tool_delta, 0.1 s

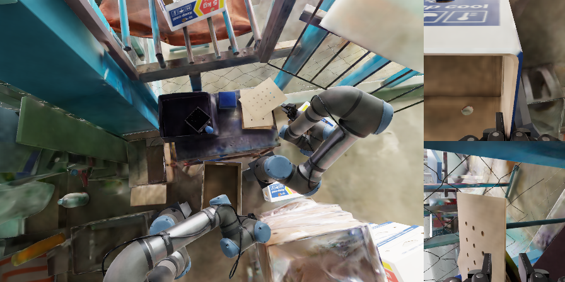R 432 1244 446, -52 55 66, 35 84 -42, 31. L 46 1157 -177, -47 88 3, -4 1 -100, 5. Camera 1886, 0 98 19, 100 0 0

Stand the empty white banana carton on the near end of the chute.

R506510502503503503501 L458454448505500506495
